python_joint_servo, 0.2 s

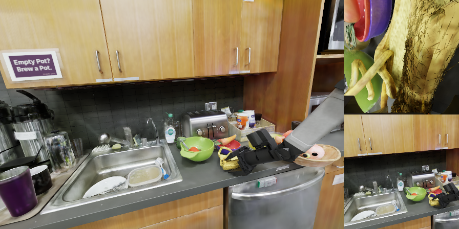R joints 19 111 48 25 -2 90, 432 201 32, 75 29 -60, -57 -20 -80, 49. Camera -22 537 409, 96 -19 -21, -21 -97 -8
arm.servo_j([0.333, 1.934, 0.845, 0.442, -0.030, 1.567])
arm.gripper.move(0.049)

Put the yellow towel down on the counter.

arm.servo_j([0.332, 1.892, 0.812, 0.428, -0.029, 1.565])
